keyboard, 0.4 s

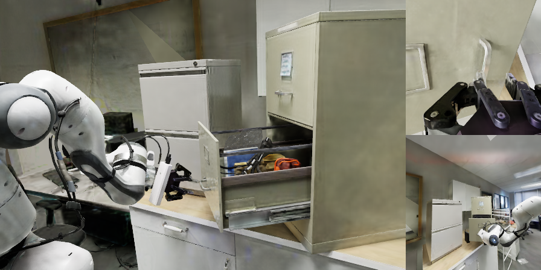R -59 414 923, 83 42 37, -38 91 -17, 40. Camera 634, -1 23 97, 100 6 0

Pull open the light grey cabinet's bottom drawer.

> a16 r7 s6
